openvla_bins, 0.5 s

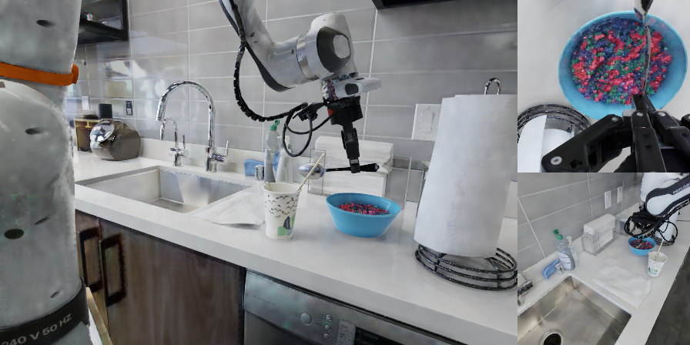R 235 -11 724, 24 95 19, 23 -25 94, 3. Camera 294, 3 -98 -22

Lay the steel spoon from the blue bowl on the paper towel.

89 123 155 137 106 129 1
